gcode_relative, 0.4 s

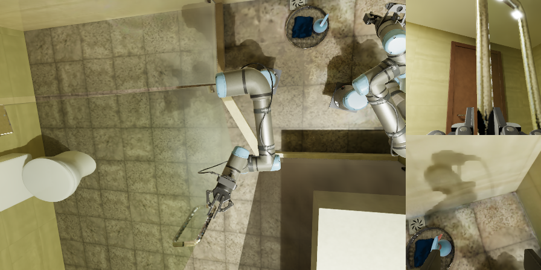R 374 -173 616, 50 2 -87, 0 -100 -2, 88. L -592 295 989, -86 16 49, 18 98 0, 23. Camera 22 175 2000, -26 22 -94, 20 -94 -27

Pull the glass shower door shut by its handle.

T2 G91 G1 X55.8 Y-72.2 Z-0.2 A-0.1 B-0.3 C8.9 S22.9
